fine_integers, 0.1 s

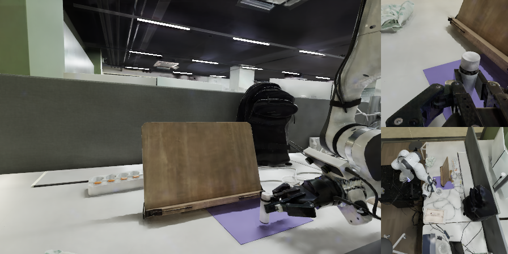R 388 -80 60, 37 88 -30, 92 -38 1, 23. Camera 40 293 311, 92 -38 -11, -38 -92 4
38840,-8040,5988,-17560,-11826,-12894,2265

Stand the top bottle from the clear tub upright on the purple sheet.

39880,-8337,4464,-17273,-11489,-13121,0
